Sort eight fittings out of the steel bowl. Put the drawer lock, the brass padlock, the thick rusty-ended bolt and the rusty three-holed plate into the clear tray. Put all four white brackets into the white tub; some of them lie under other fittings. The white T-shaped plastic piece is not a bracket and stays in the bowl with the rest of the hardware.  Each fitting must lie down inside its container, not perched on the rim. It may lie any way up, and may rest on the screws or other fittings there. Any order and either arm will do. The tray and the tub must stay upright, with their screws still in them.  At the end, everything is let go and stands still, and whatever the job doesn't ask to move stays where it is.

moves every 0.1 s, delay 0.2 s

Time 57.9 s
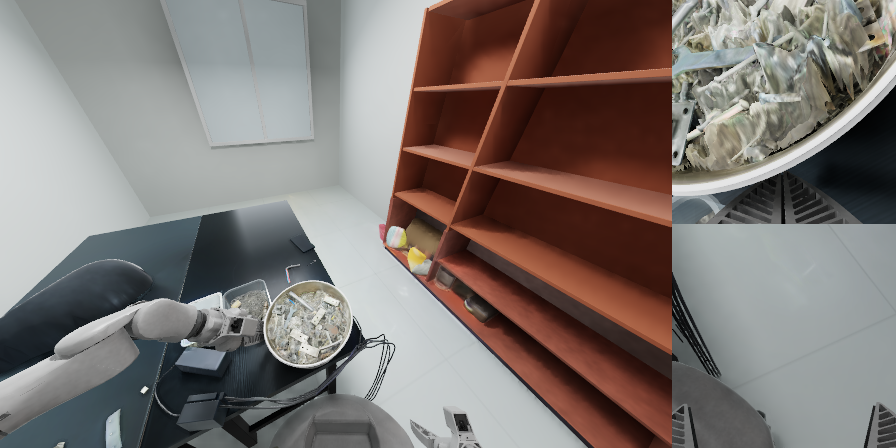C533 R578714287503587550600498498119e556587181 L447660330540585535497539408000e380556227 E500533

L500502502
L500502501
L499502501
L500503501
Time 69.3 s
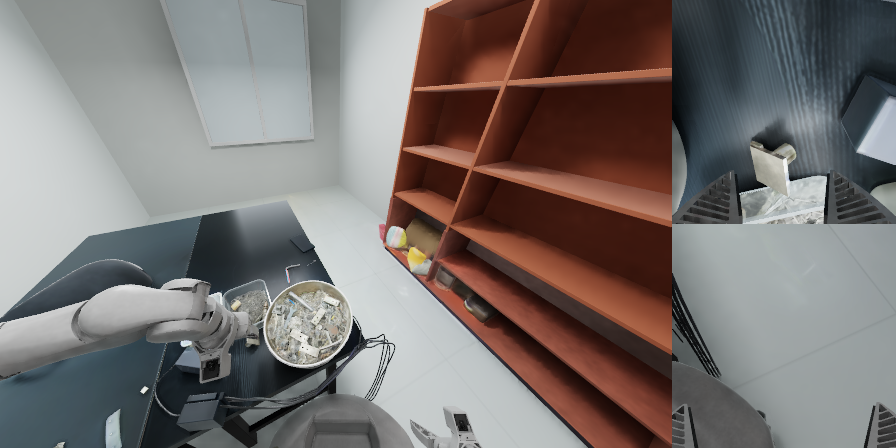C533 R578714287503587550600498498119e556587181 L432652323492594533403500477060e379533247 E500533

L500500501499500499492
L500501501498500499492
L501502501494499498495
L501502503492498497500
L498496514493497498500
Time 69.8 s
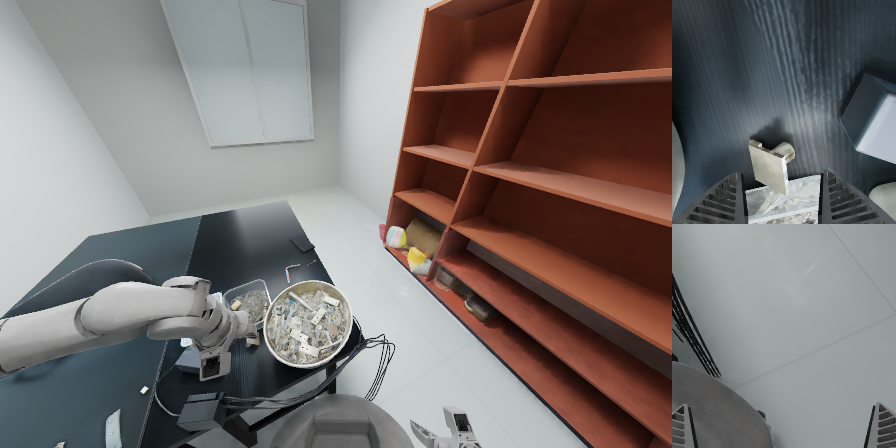C533 R578714287503587550600498498119e556587181 L432654321493596528403500476052e379533249 E500533

L499492520494496497500
L499489525494496497500e500523516
L500488526494496496500e501532515
L506489526495497495500
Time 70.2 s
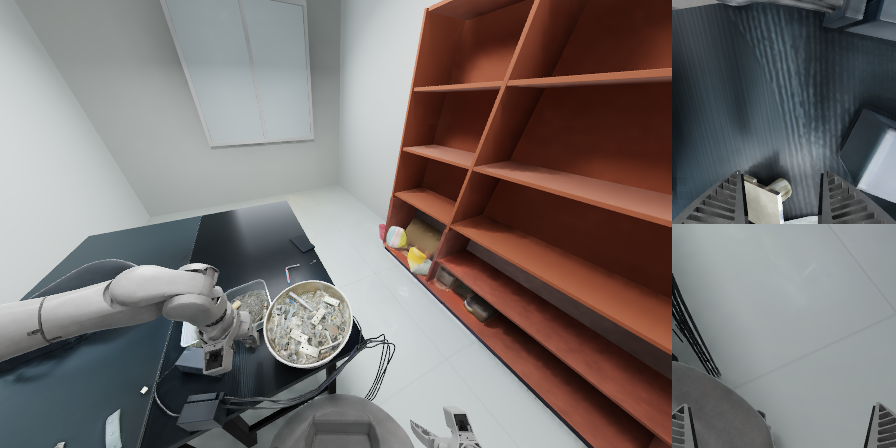C533 R578714287503587550600498498119e556587181 L431657319494599515404498472052e380536255 E500533

L505494516494497496500
L502493515496498498500
L498490517499498499500
L499491512
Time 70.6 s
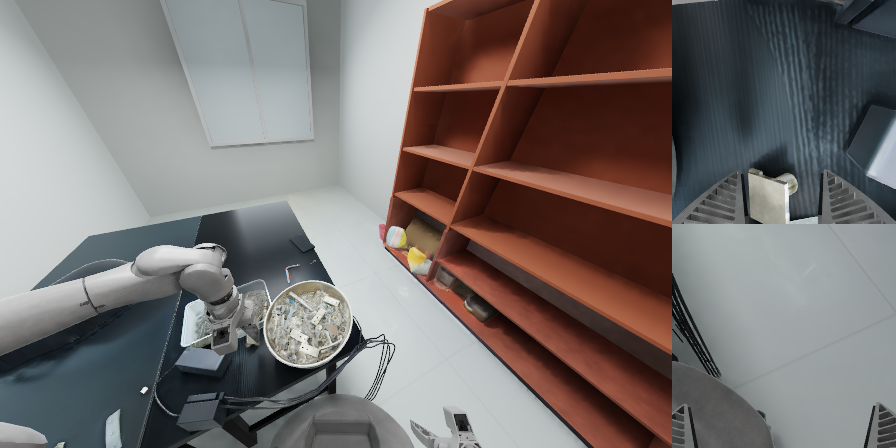C533 R578714287503587550600498498119e556587181 L432657323498600504405499468052e380543261 E500533

L500495505
hold
hold
L500500498
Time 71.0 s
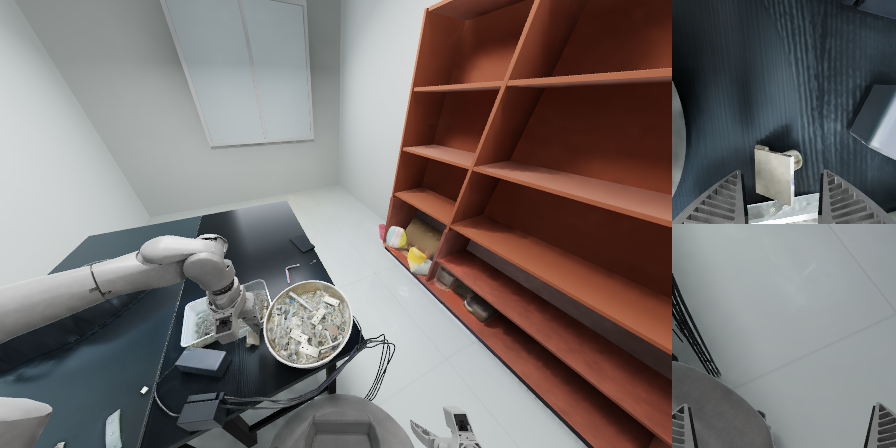C533 R578714287503587550600498498119e556587181 L432655327498600504405499467052e381541265 E500533

hold
hold
hold
hold
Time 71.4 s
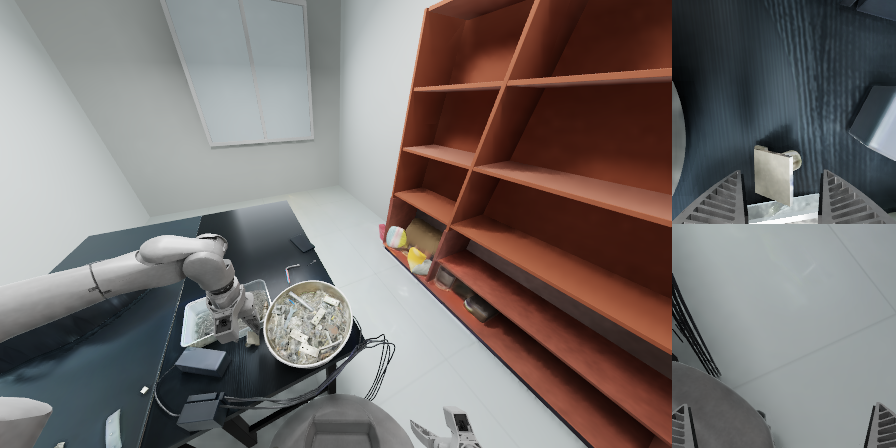C533 R578714287503587550600498498119e556587181 L432655326498600504406500467052e381541265 E500533

L501503501
L503507502
L503509503
L501509504
L500509502
L501509501
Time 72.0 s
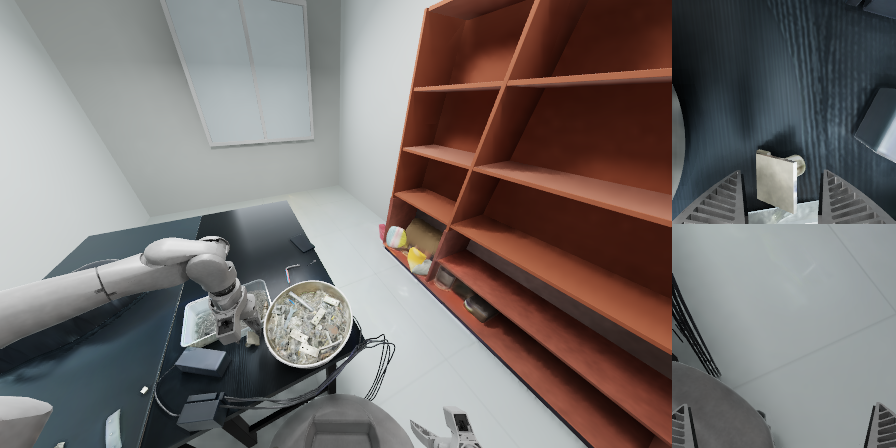C533 R578714287503587550600498498119e556587181 L432657326498600503406500467052e381543266 E500533

L500510500e501500504
L500510501e501499505
L498506507
L498506506
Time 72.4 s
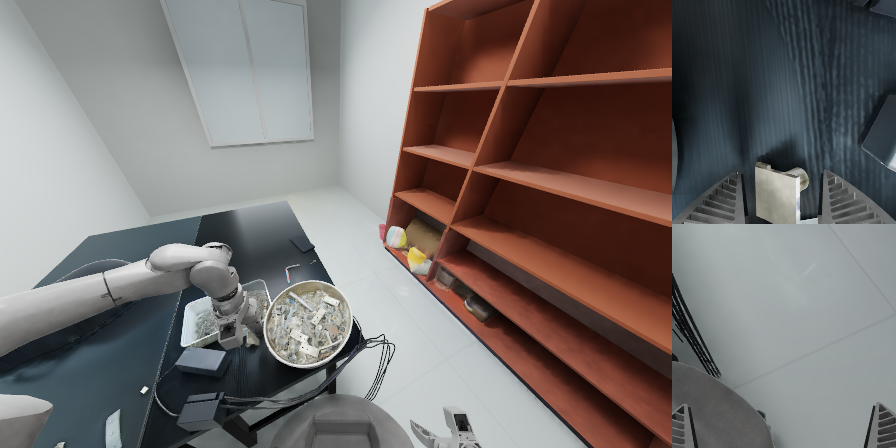C533 R578714287503587550600498498119e556587181 L433662325499600502405500468052e382544267 E500533

L500508503
L500510502
L500509501
L501507501
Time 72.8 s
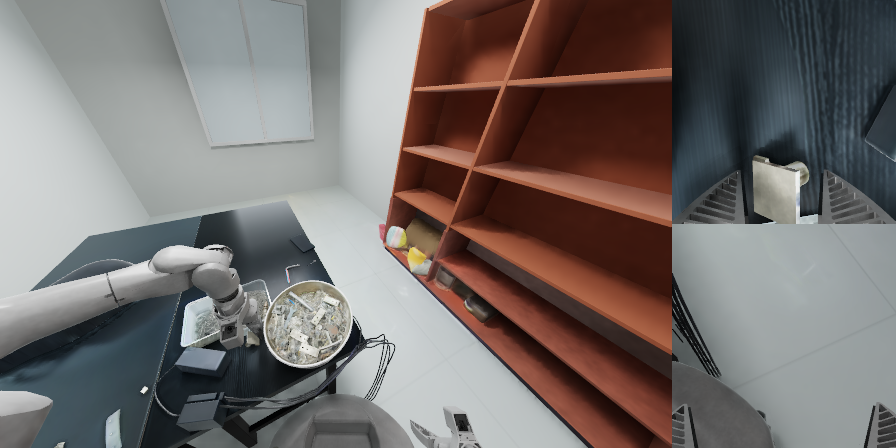C533 R578714287503587550600498498119e556587181 L432664327498600503406500467052e382545267 E500533

L501505501
L501505501
L500505501e500497504
L500505500e500497504
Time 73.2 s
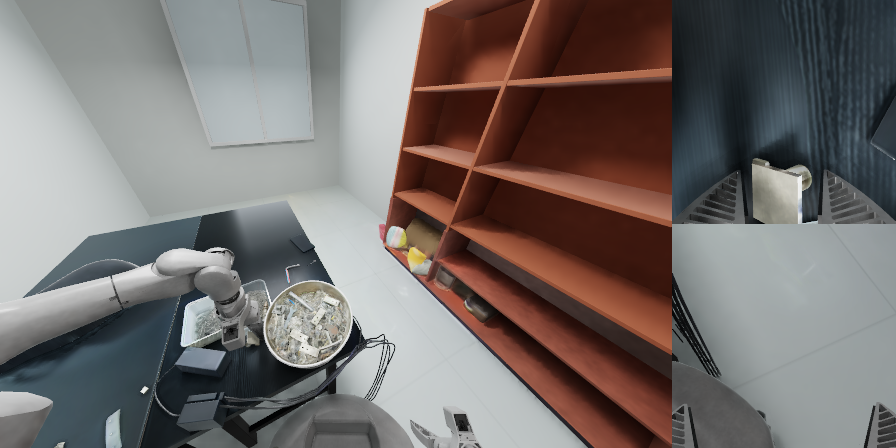C533 R578714287503587550600498498119e556587181 L432666327499600503406500467052e382546268 E500533

L500500500500500500500 B500500500
L500500500
L501500498
L501497500
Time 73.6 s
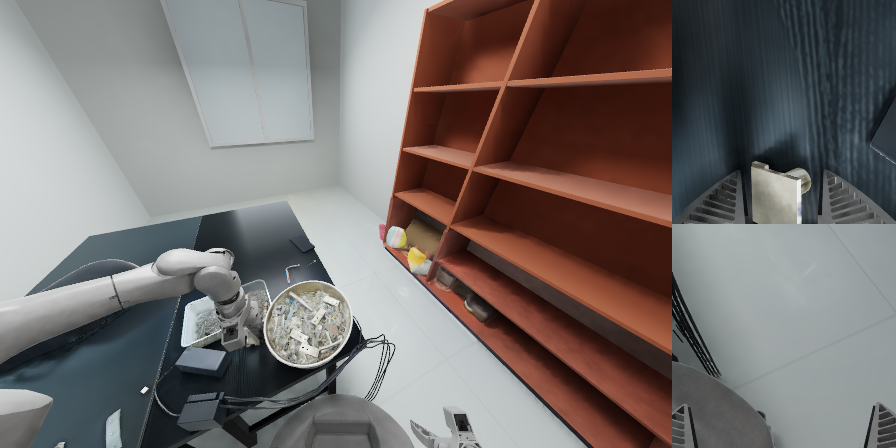C533 R577720287503587550600498498119e555593182 L431672326499600502406500467052e381552268 E500533

L500498502
L500499502
hold
hold
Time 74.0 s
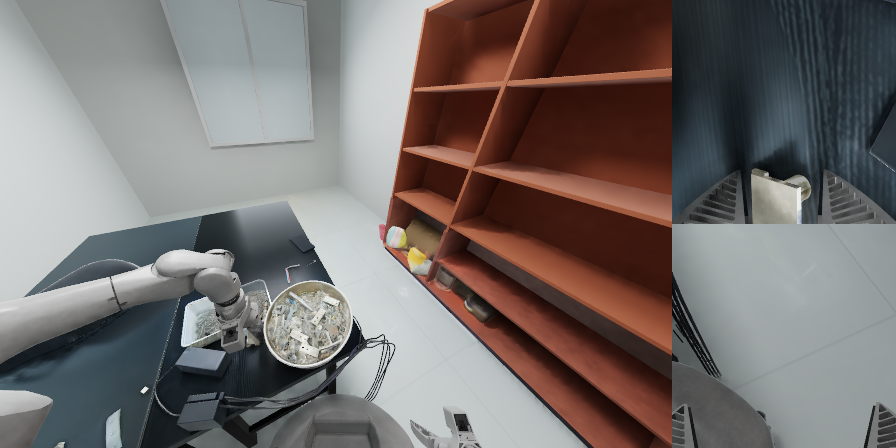C533 R577720287503587550600498498119e555593182 L431672326499600502406500467052e381552268 E500533

hold
L500500503
L500500503
L499500504
L499500504
L500500502
hold
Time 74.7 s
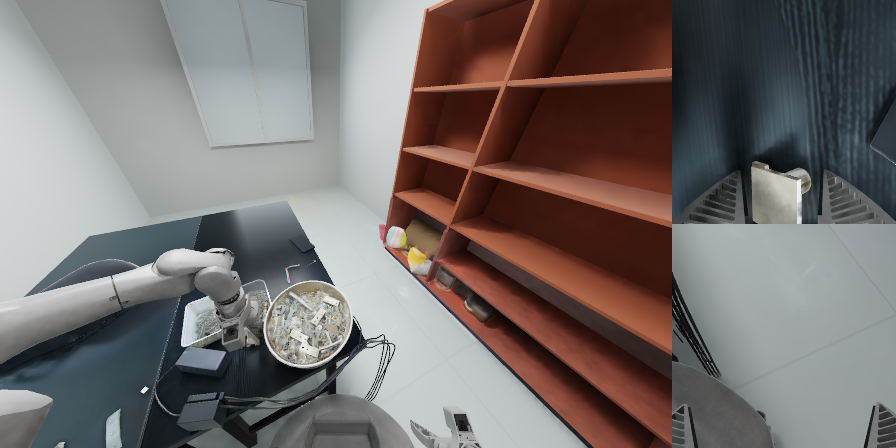C533 R577720287503587550600498498119e555593182 L431672327499600503406500467052e381552268 E500533

hold
hold
L500501500
L500502500
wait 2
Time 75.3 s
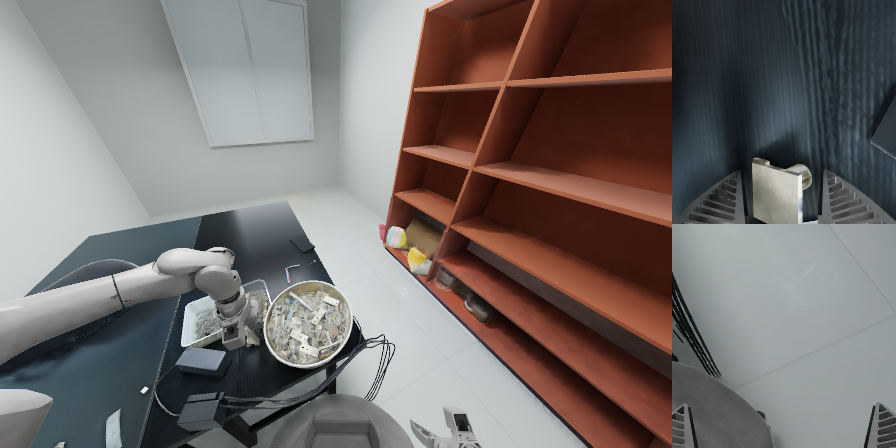C533 R577720287503587550600498498119e555593182 L431672327499600503406500467052e381552268 E500533

hold
hold
hold
L500502499
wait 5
L500501500
hold
hold
hold
hold
L500501500
L500502500
hold
hold
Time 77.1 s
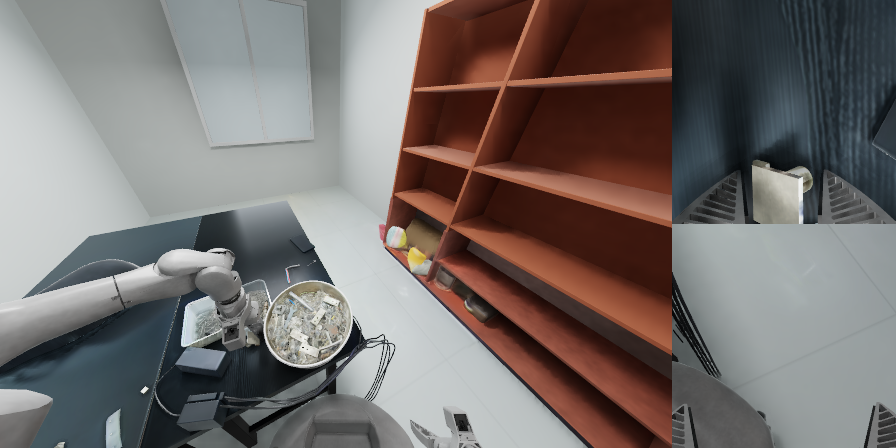C533 R577720287503587550600498498119e555593182 L431672327499600503406500467052e381553268 E500533

hold
hold
hold
L500501501
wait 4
L499500500499500500460
L499500500499500500460
L500499500500500500460
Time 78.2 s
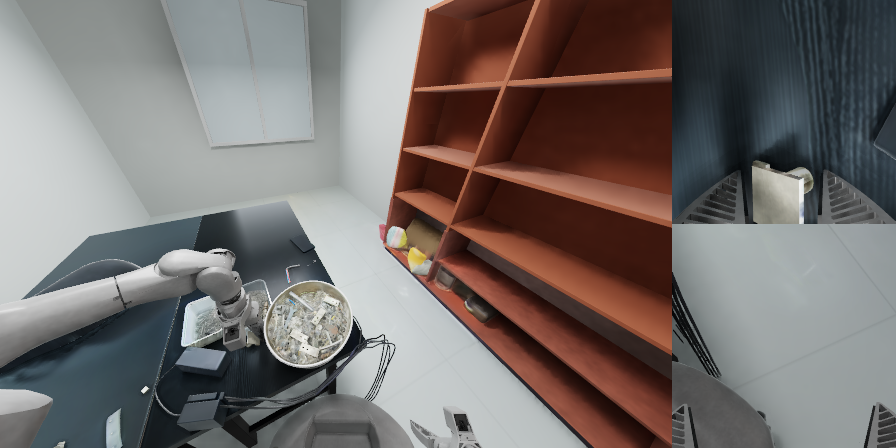C533 R577720287503587550600498498119e555593182 L431673327499600503406500467040e381553268 E500533

L500499499500500500460
L499499499500500500460
hold
hold
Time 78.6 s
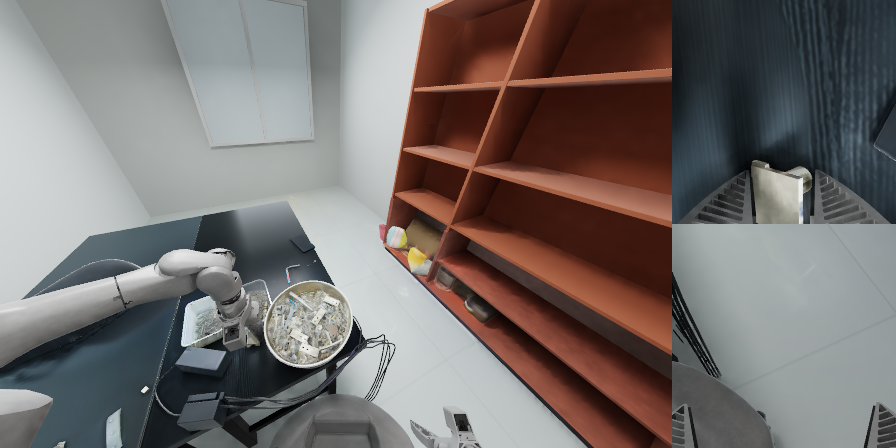C533 R577720287503587550600498498119e555593182 L431673327499600502406500467040e381553268 E500533

hold
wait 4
L502497497
L503496493
L502492489
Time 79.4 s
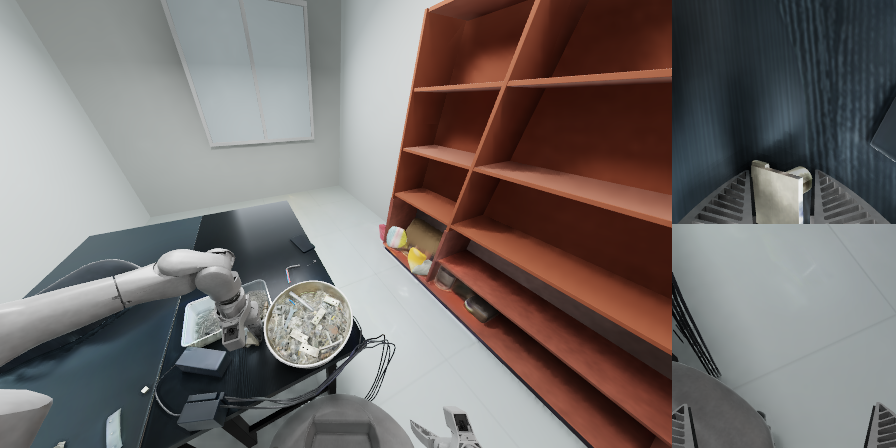C533 R577720287503587550600498498119e555593182 L431672327499600503406500467040e381552268 E500533

L502489487
L501480489
L501473492499500500490
L498469497498500500490
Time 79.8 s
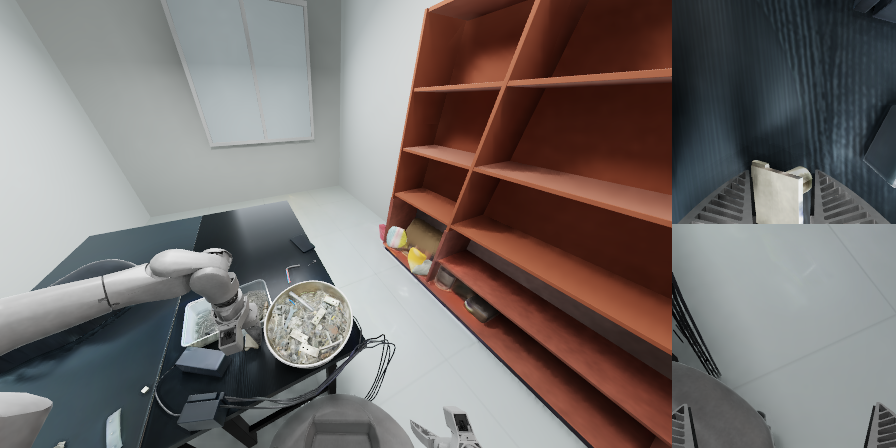C533 R577720287503587550600498498119e555593182 L432668323499600502406500467040e380548266 E500533

L497468502
L493473512
L490479519499500500490
L486487528
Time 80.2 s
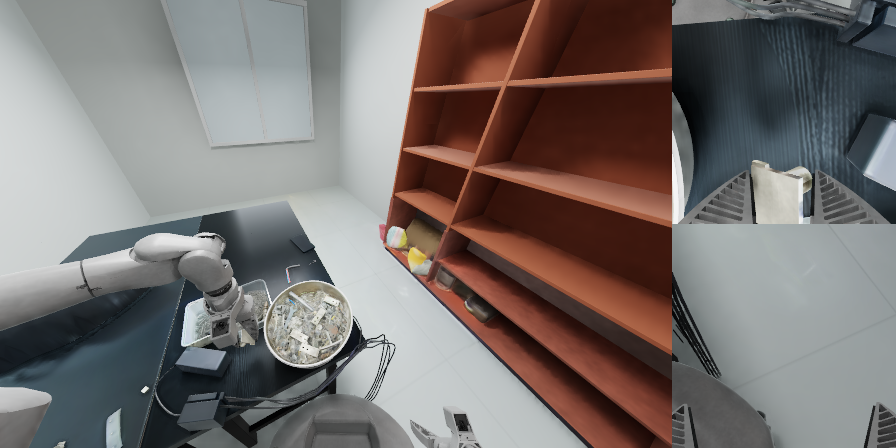C533 R577720287503587550600498498119e555593182 L432657321500600500406500467040e379542265 E500533

L484486543503500501490
L487493540
L487493540
L488505532
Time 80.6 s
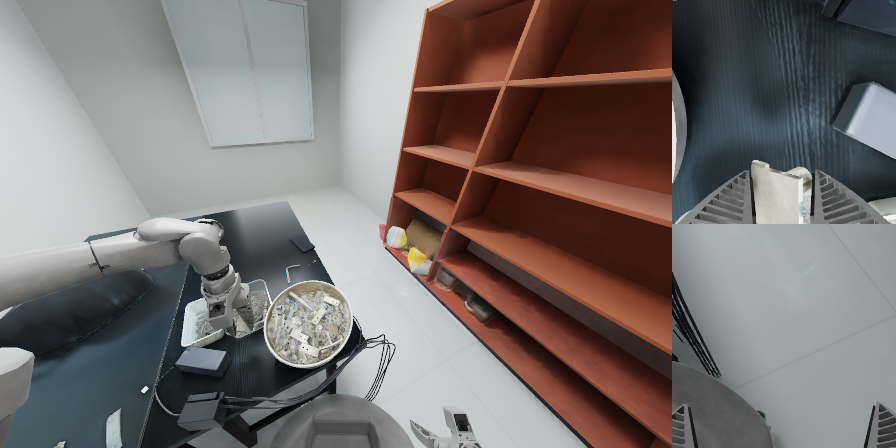C533 R577720287503587550600498498119e555593182 L427654329500600497406499467040e380539270 E500533

L491517523
L497522511
L500521503
L500518499
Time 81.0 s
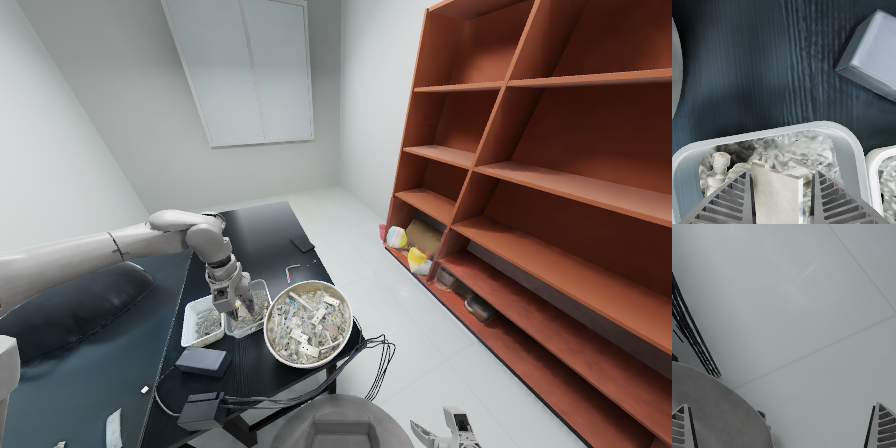C533 R577720287503587550600498498119e555593182 L423657340500600500406499467040e382541277 E500533

L500515498
L500509498e501498503
L500505498e500496502
L498497506
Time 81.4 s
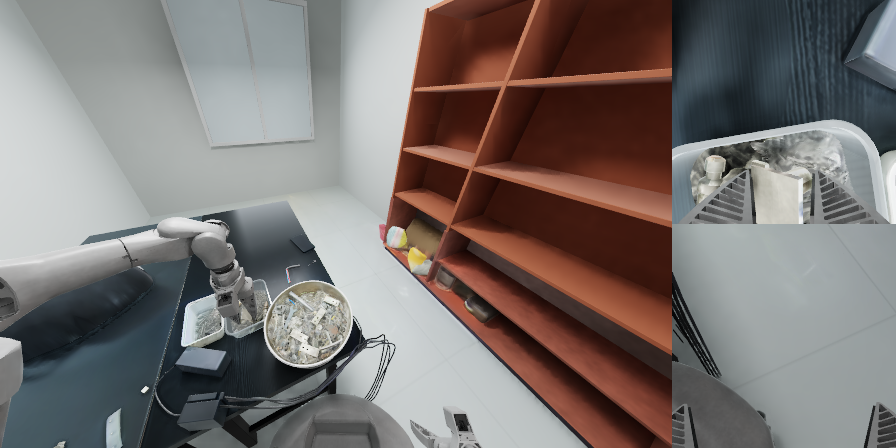C533 R577720287503587550600498498119e555593182 L424665339500600498405499467040e383544278 E500533

L497498504
L497500502
L498501501
L498501501
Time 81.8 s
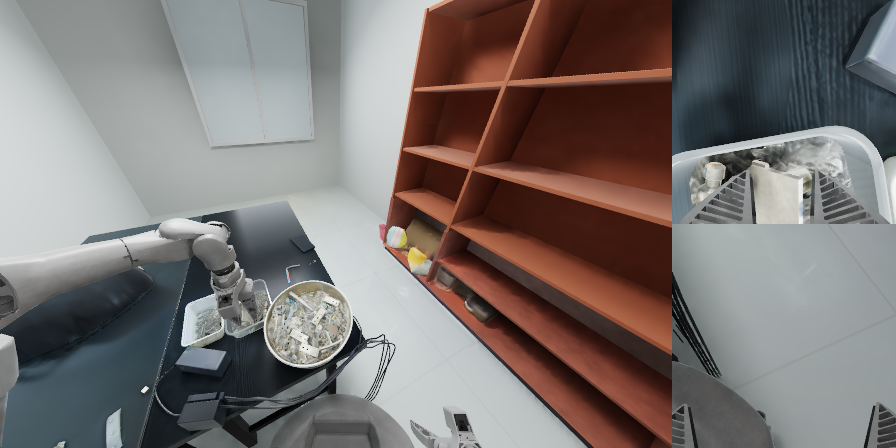C533 R577720287503587550600498498119e555593182 L424663340500600499405500467040e383543279 E500533

hold
hold
hold
hold
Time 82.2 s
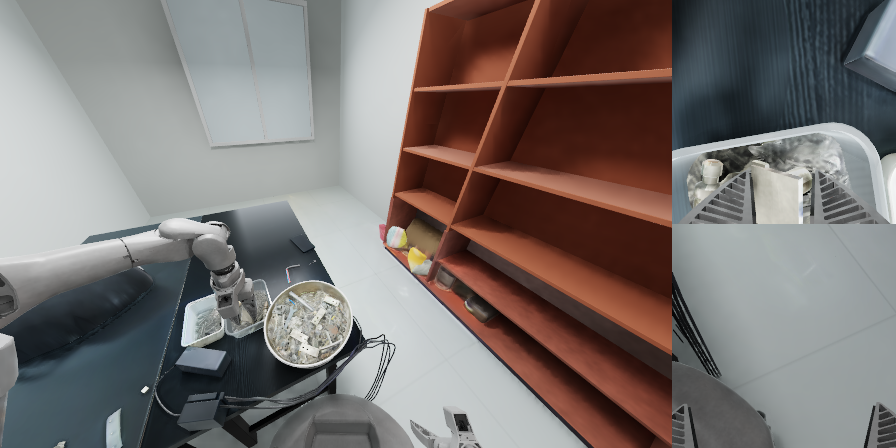C533 R577720287503587550600498498119e555593182 L423664340499600499406499467040e383543279 E500533

L500500500500500500514
L501500500500500500512
L501500500500500500511
hold
hold
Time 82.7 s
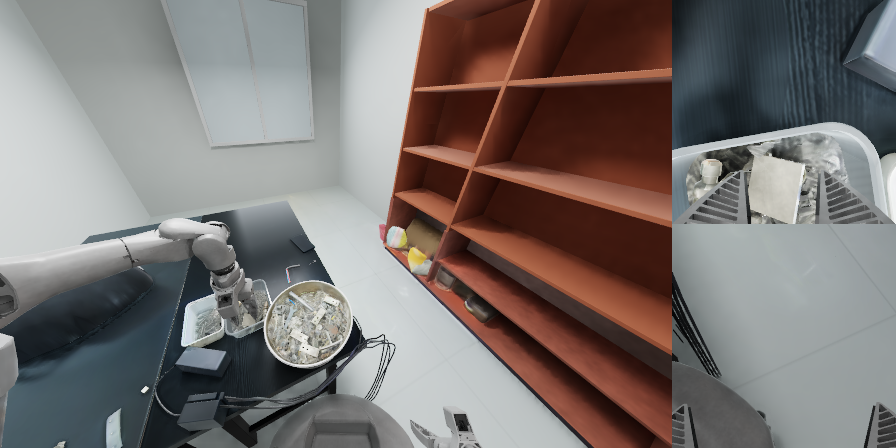C533 R577720287503587550600498498119e555593182 L423664340499600499406499467049e383543279 E500533

hold
hold
hold
hold
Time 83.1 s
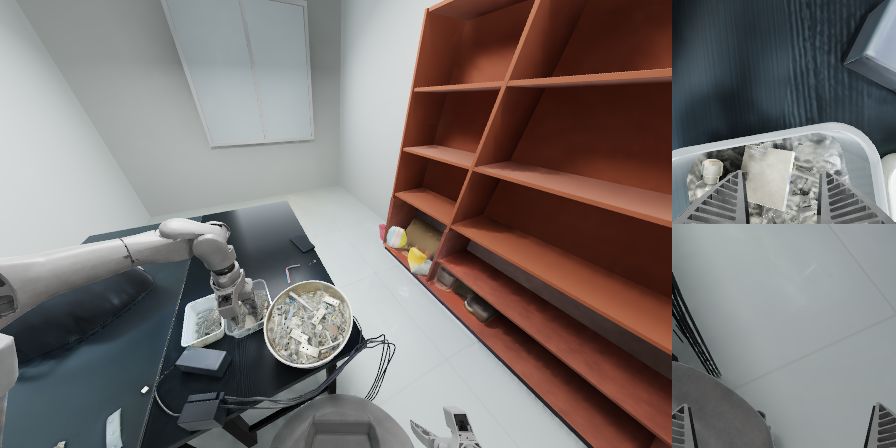C533 R577720287503587550600498498119e555593182 L423664341499600499406499467050e383542279 E500533

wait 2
L500492500
L500483500
L500462500
L499446502
L510444503501505499500
L522442512504509499500
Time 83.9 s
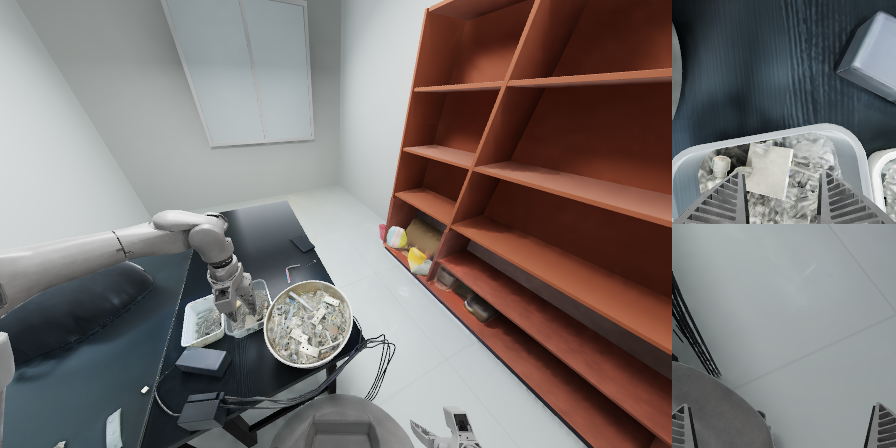C533 R577720287503587550600498498119e555593182 L424655339499600497405498467050e383539278 E500533

L541455517505516499500
L555472517505522499500
L563489506502525499500
L563497500500525500500
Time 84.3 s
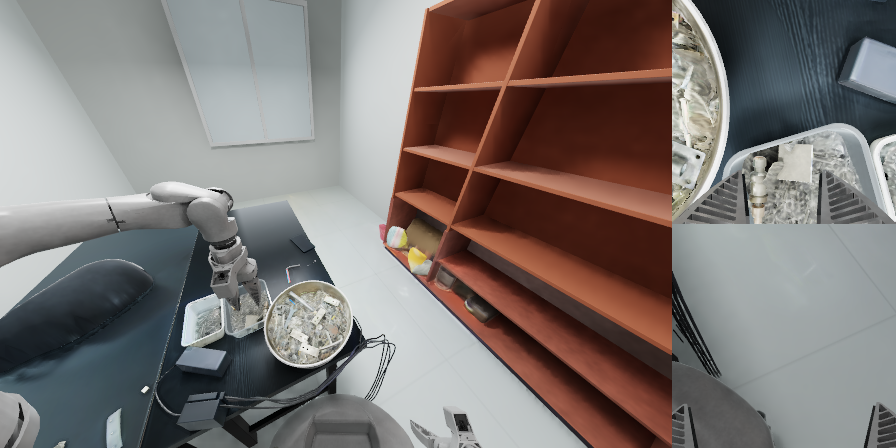C533 R577720287503587550600498498119e555593182 L438638340500600500401499486050e386526285 E500533

L562499500500525500500e534487543
L561500500500525500500e539483542
L561494505502525499500
L562496502501525500500
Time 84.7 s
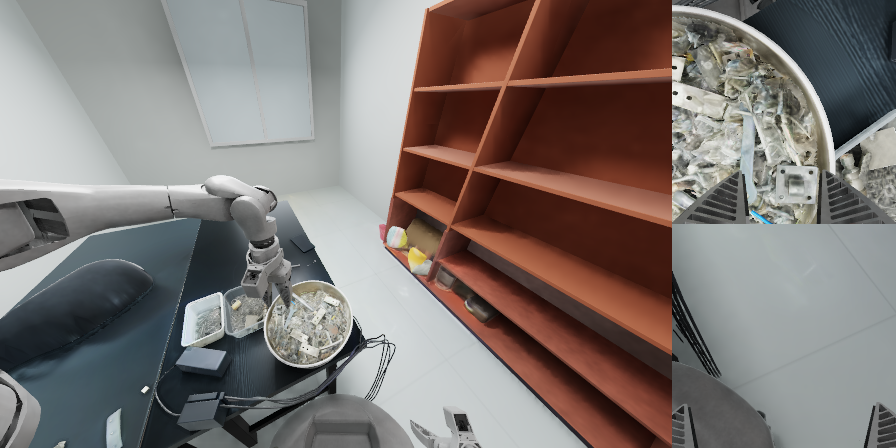C533 R577720287503587550600498498119e555593182 L459639338500600498401500516050e396524298 E500533

L557506499500523500500
L554514498500521500500e552493529
L533519497499513500500e537493518
L515516502501506500500
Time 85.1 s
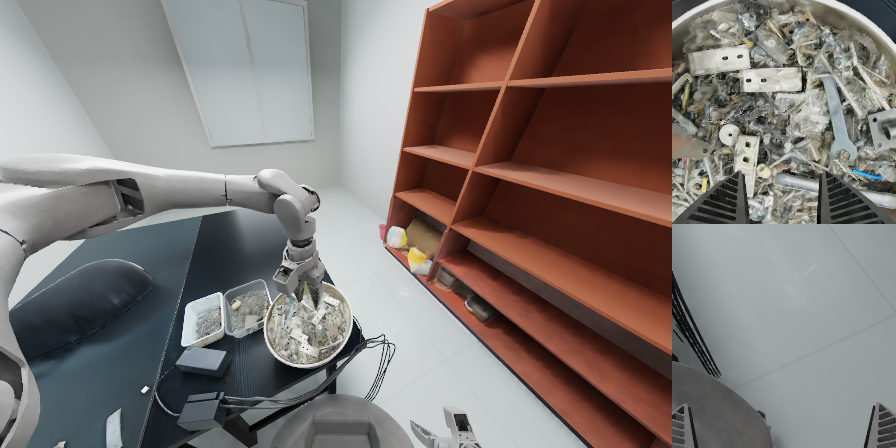C533 R577720287503587550600498498119e555593182 L484641338500600499413500549050e414522311 E500533

L504511502
L502506498
hold
hold
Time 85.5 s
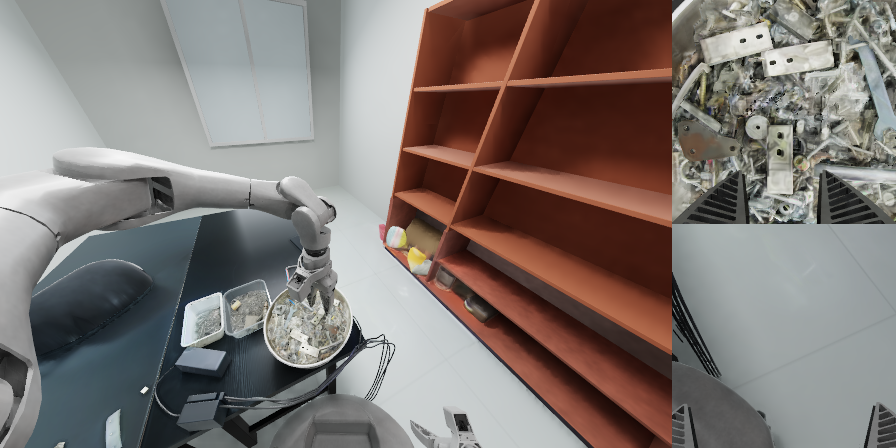C533 R577720287503587550600498498119e555593182 L488645338500600500415499553050e421522315 E500533

hold
L500504500499501500483
L500506500499502500483
L499507499500502500492
L500507499e505494501
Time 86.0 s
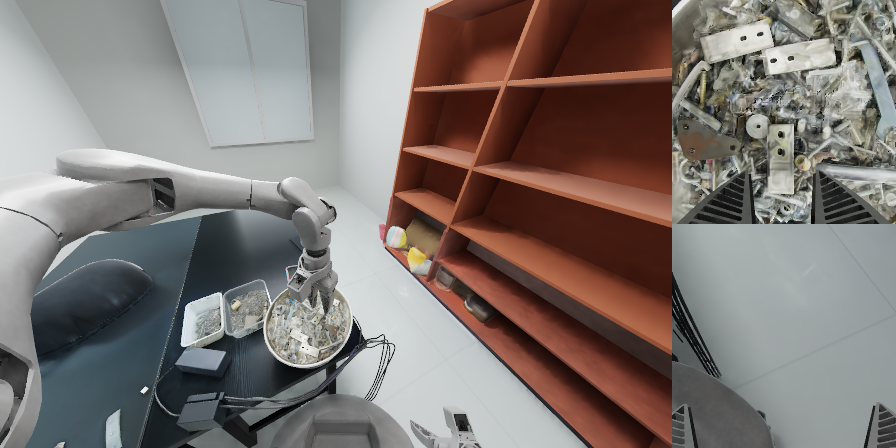C533 R577720287503587550600498498119e555593182 L488646339500600500416500554031e422522315 E500533

L501507499e506493501
L502504503
L500504502
L500505500
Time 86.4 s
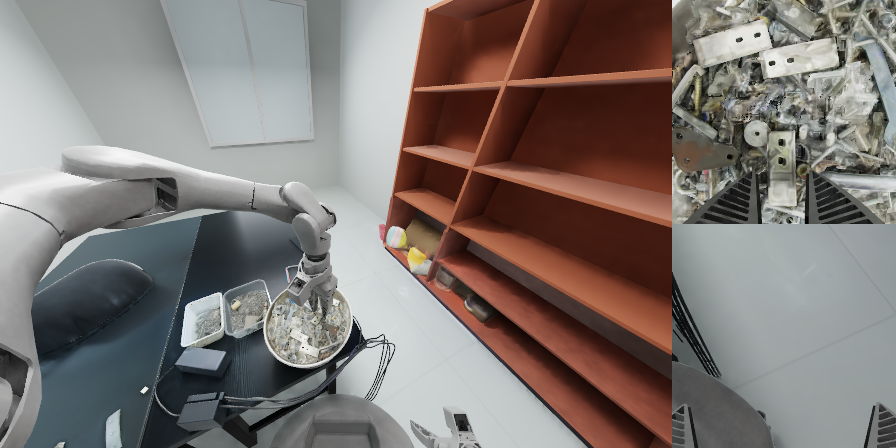C533 R577720287503587550600498498119e555593182 L488649338500600500416500555032e423521316 E500533

L500505500
L500505500
L500504499e503497501
L500504499e504496501
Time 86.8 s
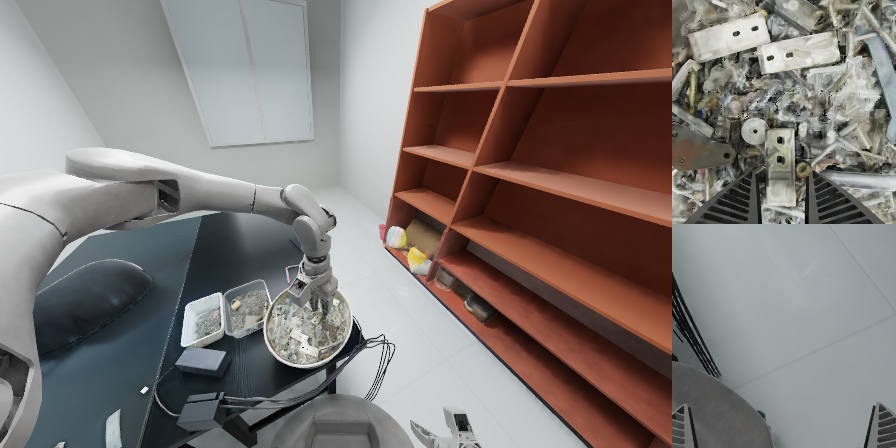C533 R577720287503587550600498498119e555593182 L488650339500600500416500555032e424522316 E500533

L501500502
hold
hold
hold
